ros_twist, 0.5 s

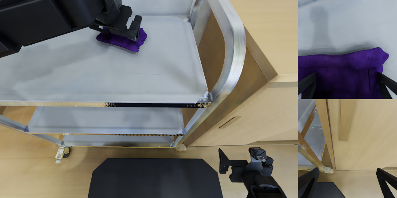R 299 -279 -213, 83 -8 -55, 0 -99 14, 99. L 622 117 24, 41 -16 -90, -37 -93 0, 100. Base. Camera 219 27 289, 51 1 -86, 1 -100 0

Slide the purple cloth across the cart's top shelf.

right_twist: {linear: {x: 0.000, y: 0.000, z: 0.000}, angular: {x: 0.00, y: 0.00, z: 0.00}}
right_gripper: {position: 0.099}
left_twist: {linear: {x: 0.050, y: -0.138, z: 0.000}, angular: {x: 0.00, y: 0.00, z: -0.09}}
left_gripper: {position: 0.099}
cmd_vel: {linear: {x: 0.000, y: 0.000}, angular: {z: 0.000}}
